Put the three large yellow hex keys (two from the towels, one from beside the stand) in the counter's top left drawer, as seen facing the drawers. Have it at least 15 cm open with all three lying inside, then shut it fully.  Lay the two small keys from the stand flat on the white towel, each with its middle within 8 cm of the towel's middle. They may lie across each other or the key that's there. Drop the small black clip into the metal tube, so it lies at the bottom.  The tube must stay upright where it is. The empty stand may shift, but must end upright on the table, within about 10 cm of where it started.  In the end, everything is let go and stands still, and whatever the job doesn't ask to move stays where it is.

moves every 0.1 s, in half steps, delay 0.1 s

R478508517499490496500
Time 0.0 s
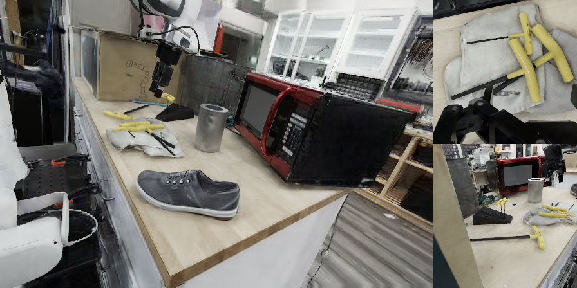C523 R454542428476596488460502592088e382431368

R455518535499480494500
R437524552499470490500
R448520542499474490500
R447518538498472488500
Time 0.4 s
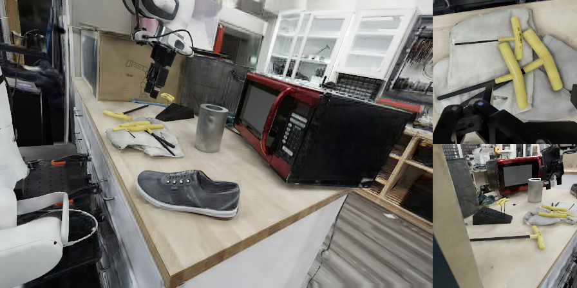C523 R448545433478596485452502588088e381431368

R449518536498472486500
R441520541498468486500
R454514531498474488500
R452514533500474486500
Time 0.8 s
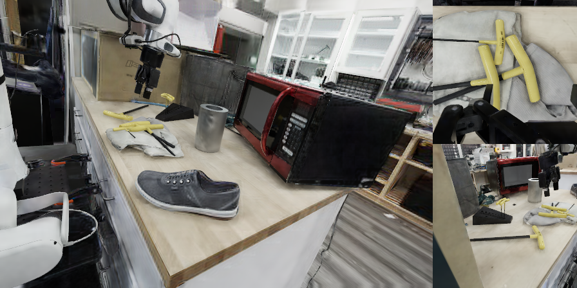C523 R439548440484597481440505580088e380431370

R451516538500472486500
R442520545500470484500
R454514533500476486500
R453516537500476486500
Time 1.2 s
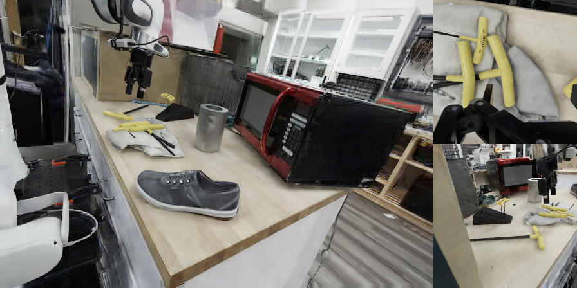C523 R430551447491597479429508570088e378431371

R451518540500474486500
R442524547498470486500
R455520539498478488500
R452524542500478488500
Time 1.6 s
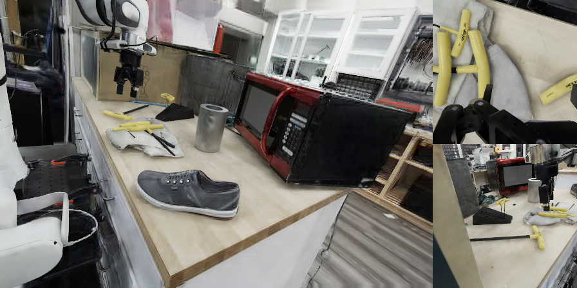C523 R421554452499597478420512559088e377432372

R450526544500476486500
R440530547502472484500
R451526538500478488500
R447528536502476488500
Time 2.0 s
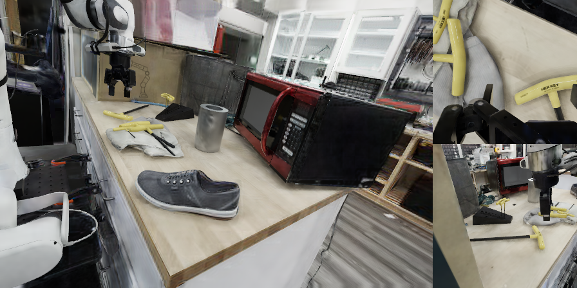C523 R412558458507597478414517548088e376432375

R445528539504474485500
R435532542506472483500
R446526532504478485500
R442528531506478485500
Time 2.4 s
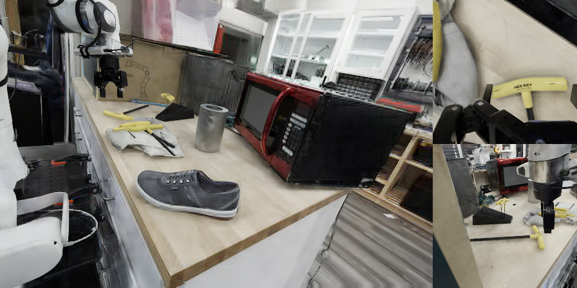C523 R403562464515597480409522536088e376432378

R440528531506476485500
R430532533508474485500
R441528527506480487500
R437530524508480487500
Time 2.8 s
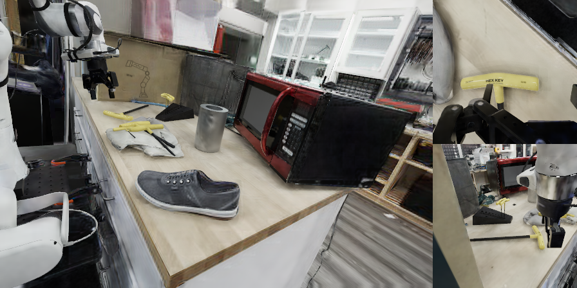C523 R393566468524596484407528525088e375433380

R435532524510478484500
R425536525512476484500
R436530520510480486500
R432530516512480486500
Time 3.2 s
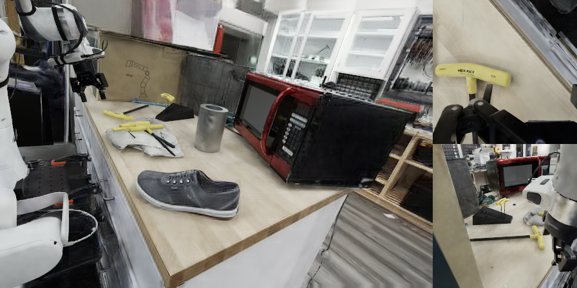C523 R383570470533594491407534514088e375434384

R430532517514480486500
R419536514516478483500
R433530510512482488500
R428532507512482488500
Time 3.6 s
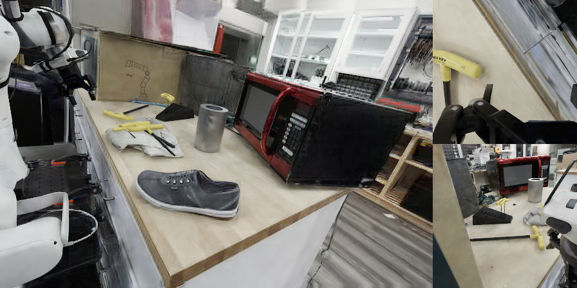C523 R372575472541591501409541506088e374435388

R428532507514482488500
R420536508518480485500
R432530506514484488500
R432530502516484485500
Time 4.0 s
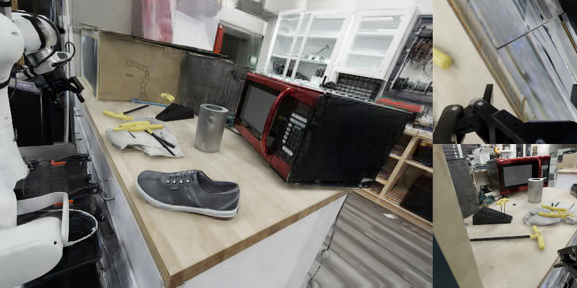C523 R361580472546588512411546499088e373437393

R432530502517484481500
R421530502519482479500
R434526502518486483500
R430528504518486483500
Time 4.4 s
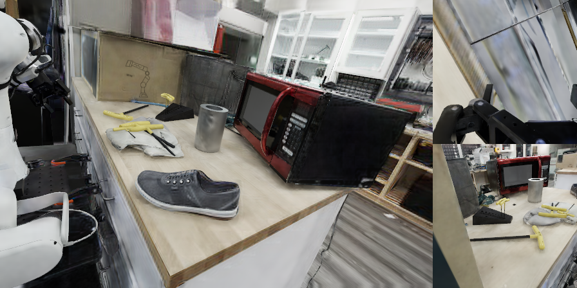C523 R350585470550583523415553494088e370440399

R428530509522484483500
R421534510523482480500
R413538511525478480500
R409542516527476478500
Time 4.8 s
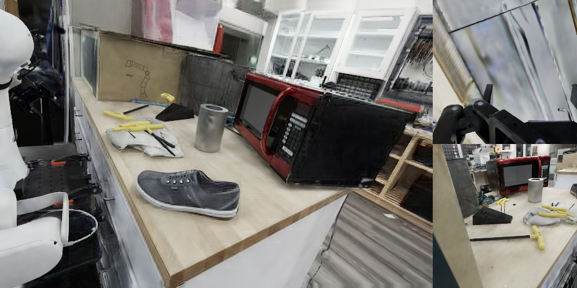C523 R340589469554576536421560491088e365444406

R426538519523478480500
R429542529525476480493
R431544541529470477493
R433544554531466475490
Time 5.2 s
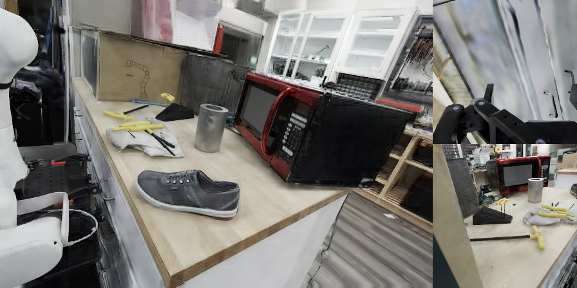C523 R328594469555566552429569488083e357453414

R436546560531462475500
R446544573531462475490
R458540581529460475494
R472534595529458477487
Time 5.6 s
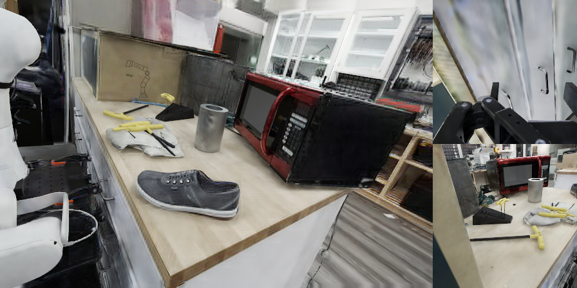C523 R319600477549551571441579484073e347463421

R481528602527456478492
R494522606525458478486
R502516607523460478492
R503510589520468483494
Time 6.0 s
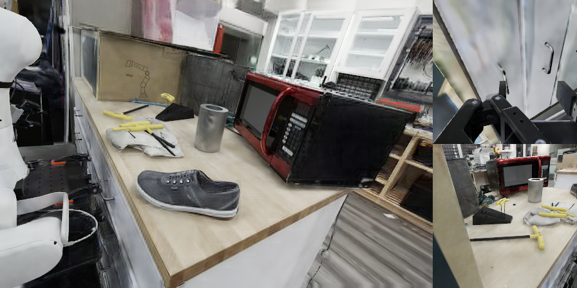C523 R317605491535537586453586482058e343471425

R507506586518468483491
R509502586516468483491
R511500587514468484491
R505500564510476486500
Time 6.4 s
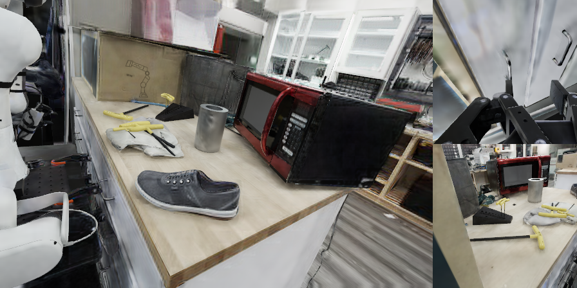C523 R320607503523528593462591482046e344476428

R504504556506480489490
R501506548504480489490
R501506548504482489492
R505506546503484491500
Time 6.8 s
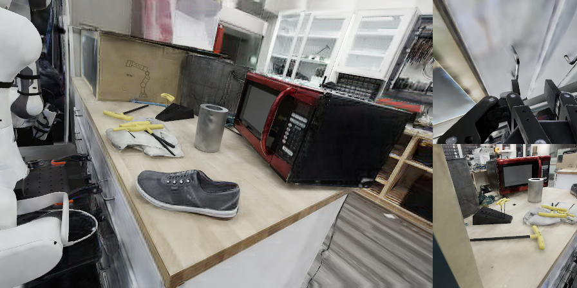C523 R322607511515522596468593483035e345478430

R502506540501486492500
R501506534501488492500
R500504530501490494500
R500506528501490494500
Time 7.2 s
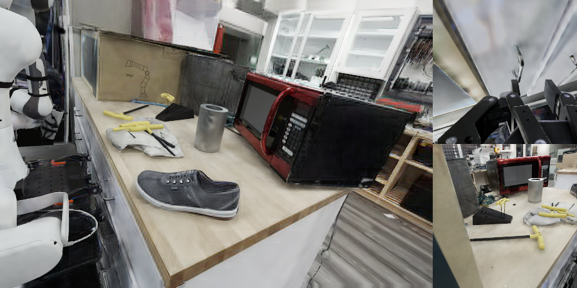C523 R324607516510520597472594483035e345479431

R500506528501490494500e490508499
R502506530499490494500e486508498
R500504524499492496500
R492502517500494498500
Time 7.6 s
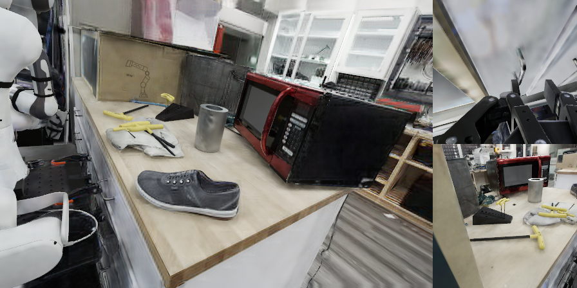C523 R325608519508519598475595483035e345480431

R489502510
R489502508
R491504507
R493502507
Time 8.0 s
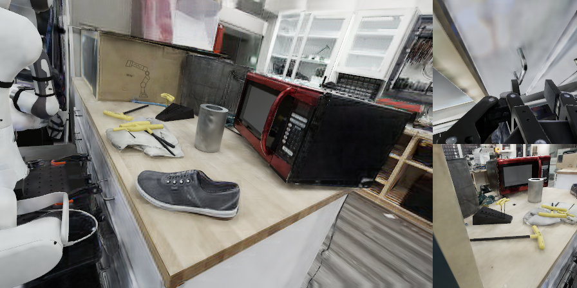C523 R325608520507519598476595483035e344480431

R495502507
R497502505
hold
hold
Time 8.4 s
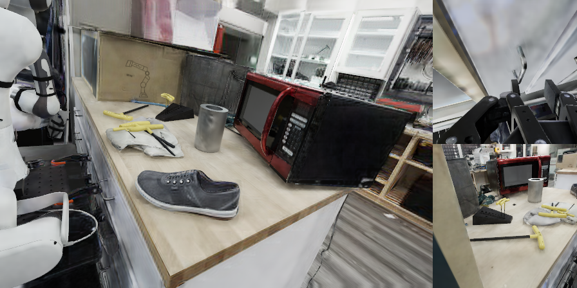C523 R324608521506519598476595483035e344480430

hold
hold
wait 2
R500502528
R501504550
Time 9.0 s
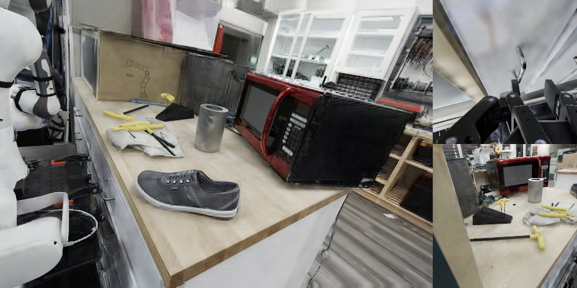C523 R324608521505519598476595482035e344481431

R504506564
R505508564
R505512550e493524507
R506514542e491524505
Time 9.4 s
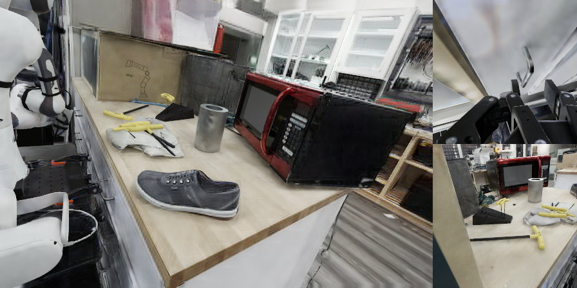C523 R324608529505519598475595483035e344483432

R505512534
R500510528
R500508524
R499508522
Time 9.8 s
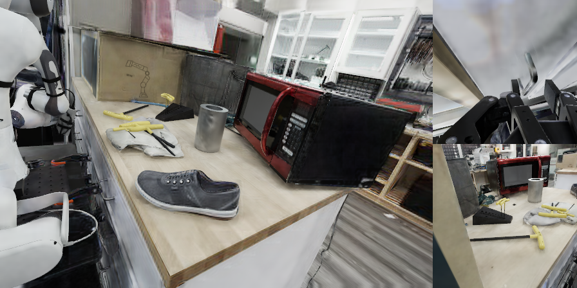C523 R325609534505519598476595482035e343485432

R501508522e483516496
R501508522e479516497
R500506516
R499504510
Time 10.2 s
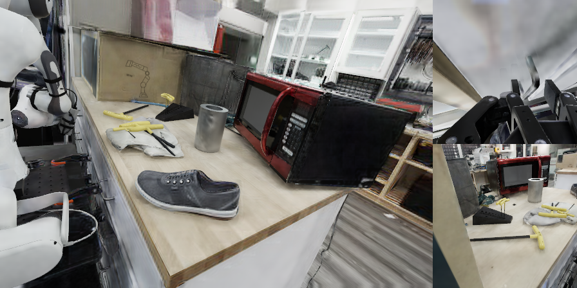C523 R325610537504519598476595482035e342487432

R501504504
R504504501
R506504501
R506504501
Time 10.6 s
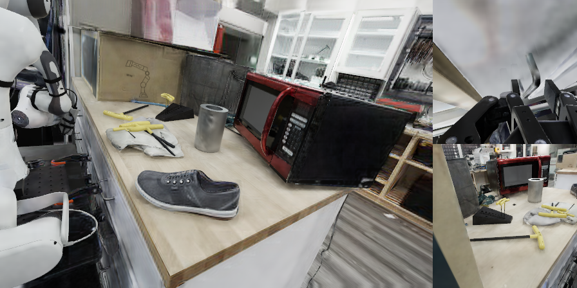C523 R324610538504519598476595482035e341488432

R506504501
R504502499
hold
hold
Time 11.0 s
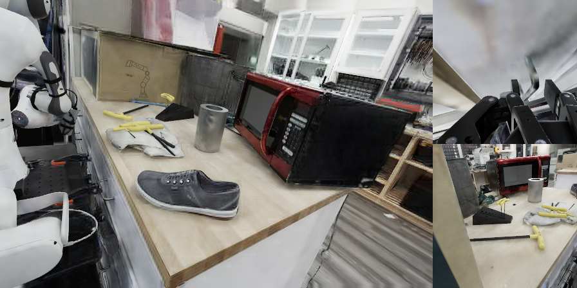C523 R325610538505519598475595482035e341488432

hold
hold
hold
R502500500500498498465
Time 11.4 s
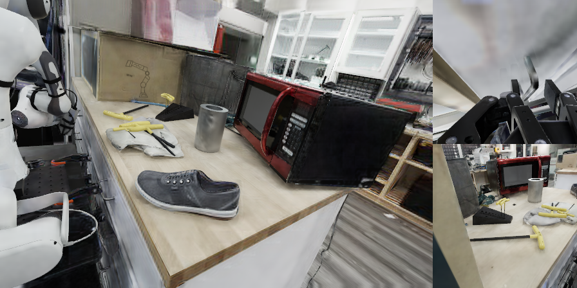C523 R325610538505519598475595482035e340488432

R502500500500498498465
R500500500500498498467
R498500500500498500477
R498500498500498500486
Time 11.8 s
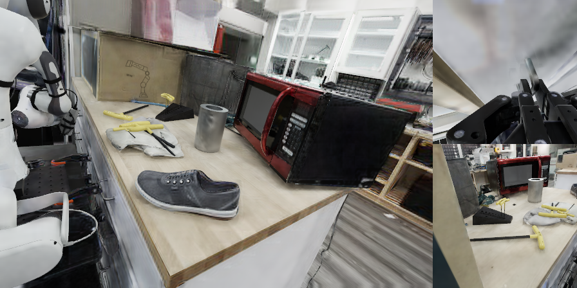C523 R325611538506520598475595482011e340488432

R498496500502498500490
R498496500502498500490
R498496500502498500490
R498496500
R498496500
R498496500
R498496500
R489496494
R478496487
R455496468
R430496452
R423496447
R407496433
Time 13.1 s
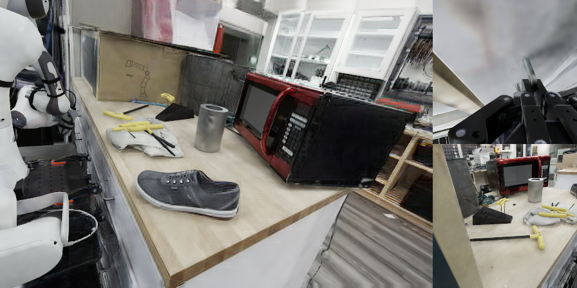C523 R323611536506519598476595482010e339488431

R396496427
R391496423
R410496437
R412496436
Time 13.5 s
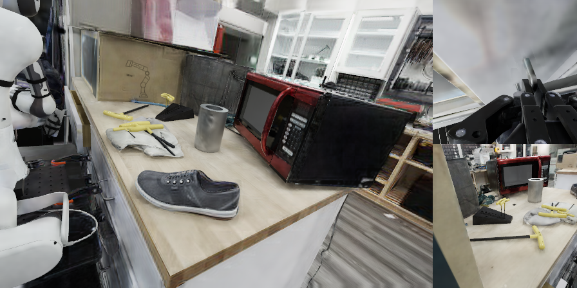C523 R312611528505519598476596483010e334488428

R412496438
R410496437
R425496446
R421496443
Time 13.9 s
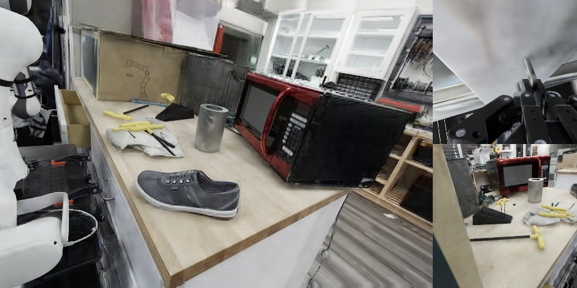C523 R302611521505519598476596483010e330487425

R419496443
R421496443
R425496446
R443496460
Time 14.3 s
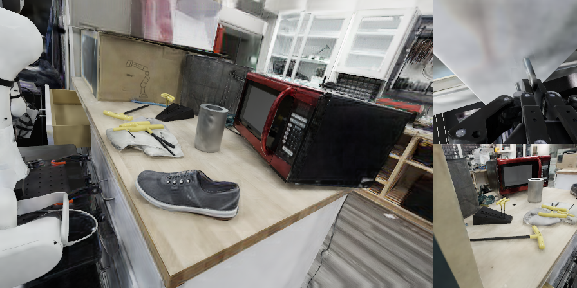C523 R292611514504520598476595482009e327487423

R453496467
R462496473
R468496478
R471494480
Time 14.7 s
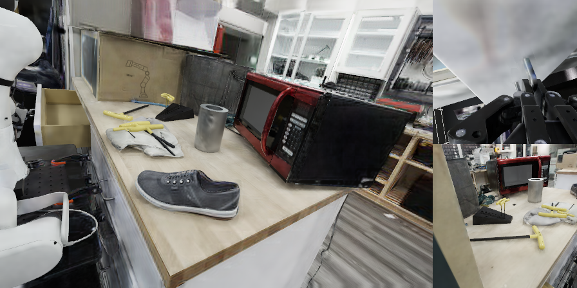C523 R286611509503520598476595481009e325488421

R473494482
R473494482
R471494480
R471494480
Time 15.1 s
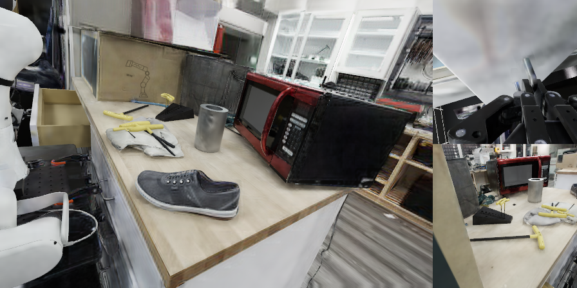C523 R283611508503520598476595481009e324488420

R473494482
R478494485
R482494489
R486494490
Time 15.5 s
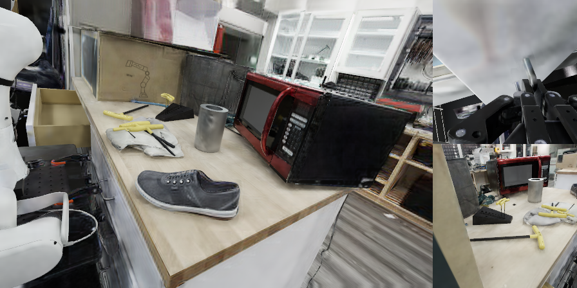C523 R281611506503520598476595481009e323488420

R487494492
R489494494
R491494495
R496494499
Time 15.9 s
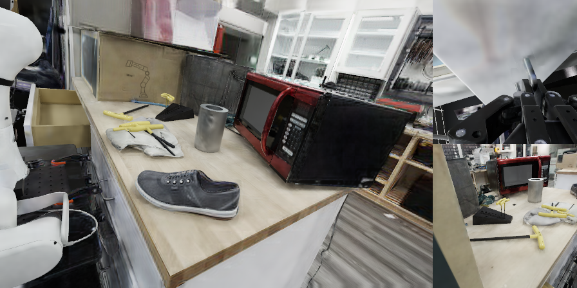C523 R280611505504520598476595482009e323489420

R500496502
R505496503
R505496505
R505496505
R505496505
R505496505
R505496505
R505496505
R502498502500502500523
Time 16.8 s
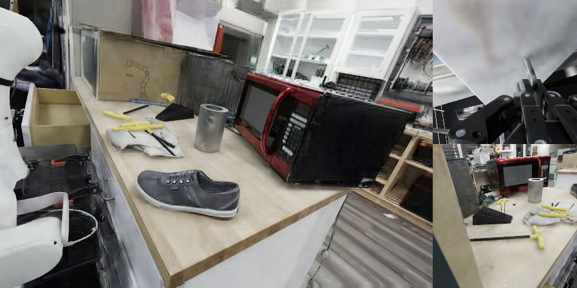C523 R279611505505520598476595482009e322489420

R500500500500502500523
R512500472500502500523
R523508440498500498514
R535514410494500499506
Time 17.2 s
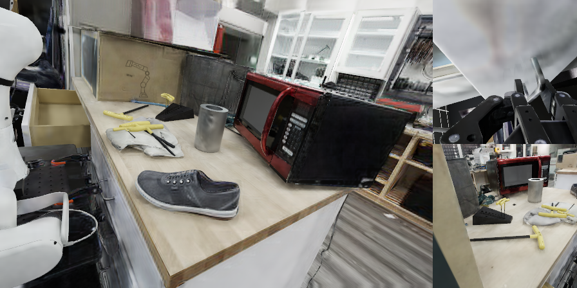C523 R280609505506517598476596485030e322489419

R534514414494498501500
R539500411488504504500
R545488408485512506500
R550478402483516509500
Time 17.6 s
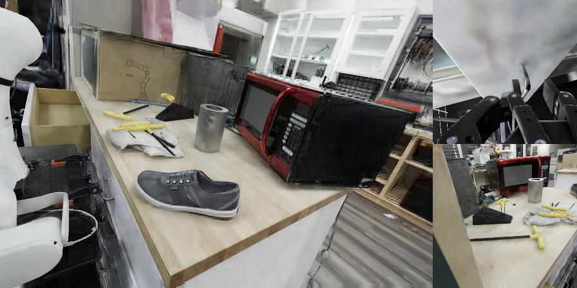C523 R283610495509517598477596485033e321487417

R539480419485512508500
R540476417483516511500
R548474416481520511500
R551470409480524513500
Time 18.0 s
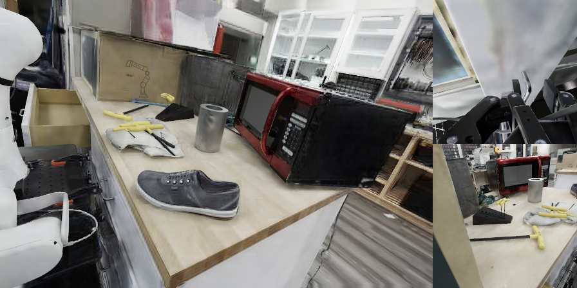C523 R288607484517523596473595482033e322480414

R553466405478526513500
R557464405476528514500
R557464409476528514500
R562464412476530514500
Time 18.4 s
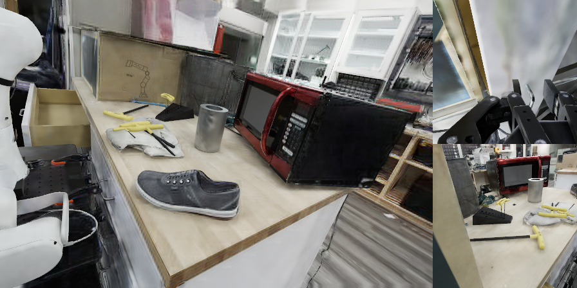C523 R294601472530531590467592479033e324472411

R567466417474532516500
R562472428474528516500
R567472437474528518500
R576470442472528518500
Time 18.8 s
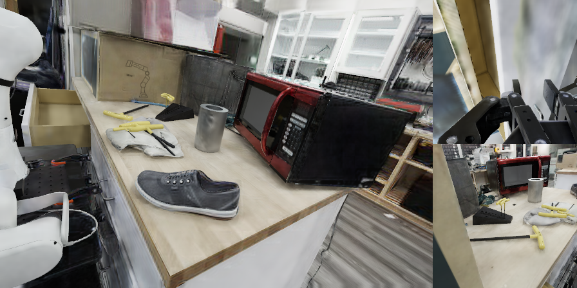C523 R302595461544540581459589479033e330463408

R570476451474524516500
R575472460474524516500
R580470468472526518500
R577472472474524518500
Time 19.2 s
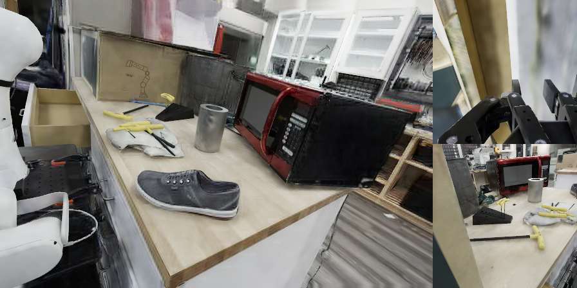C523 R312590456554549569451584478033e338454405

R581470484476524518500
R586470491476522518500
R588472495476524518500
R591472499477524520500
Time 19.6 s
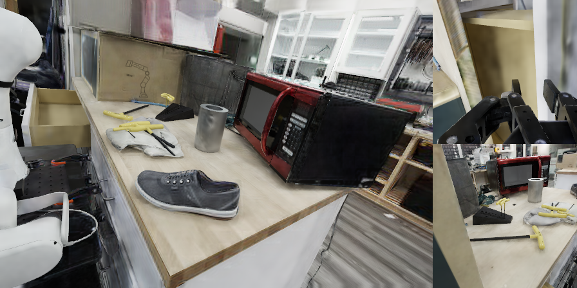C523 R324585455560558554443579478033e347446401

R589472503479524519500
R590472507479522521500
R567480502485516518500
R565478504485516518500
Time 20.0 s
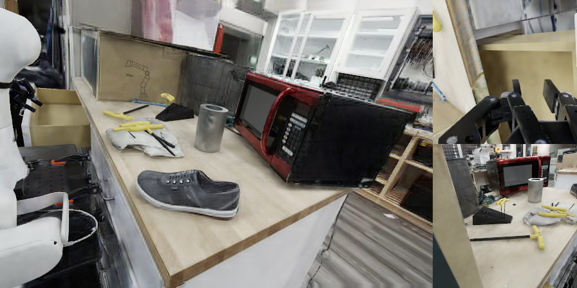C523 R338580458564566539436574480033e356440395

R567478502485518518500
R576476507483520519500
R562482507487516518500
R564482507489516518500
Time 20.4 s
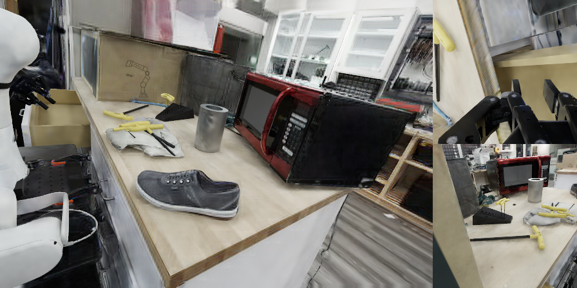C523 R349576459565572526430569482033e362437389

R567482504489518520500
R576480505487520520500
R560484507490516518500
R564482507493516519505
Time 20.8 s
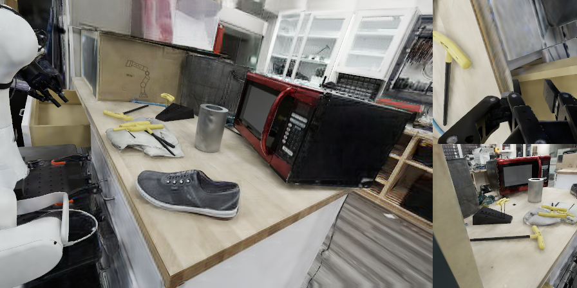C523 R360573461563576514425565486033e366435385

R565484504493520521505
R575482503493522523500
R561486505497516519500
R563484505499518518500
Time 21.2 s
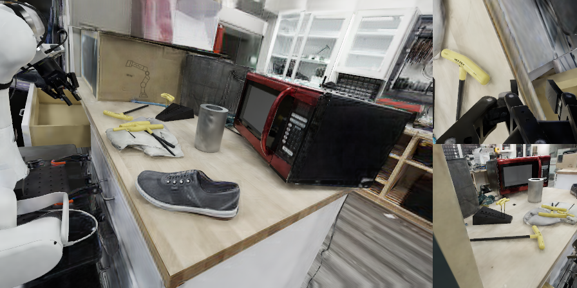C523 R371569461560580501420560492038e369434382

R567484500499520520500
R577482499499524522500
R563486503503518518500
R565486500505518519500
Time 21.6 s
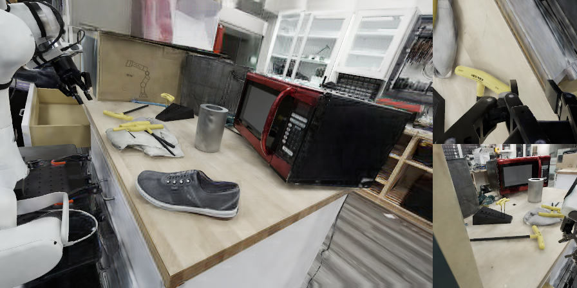C523 R382566461554584491416554500038e371433379

R566486498507520519500
R578484494505524521500
R564488498507518517500
R566488496509520519500
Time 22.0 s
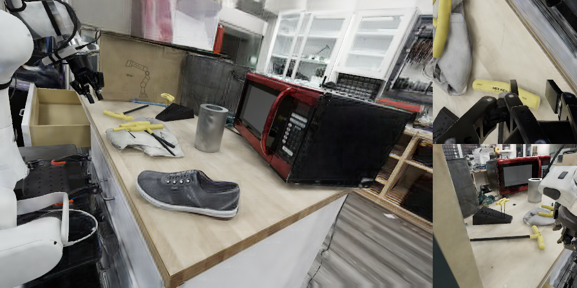C523 R393564459547587484413549511038e374432376

R570488494511522519500
R579486490513524520500
R564490495512518514500
R565490490514520514500
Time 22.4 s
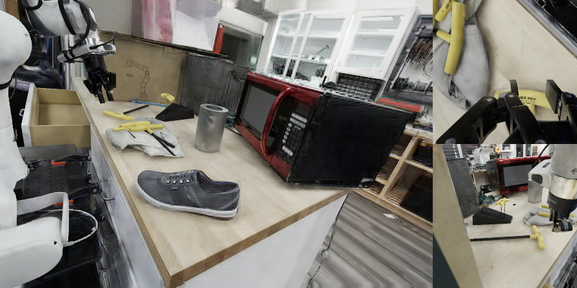C523 R404561457538590479412542522038e376432373

R567492486517522516500
R578492480517526518500
R562494485516518514500
R564494482518518513500
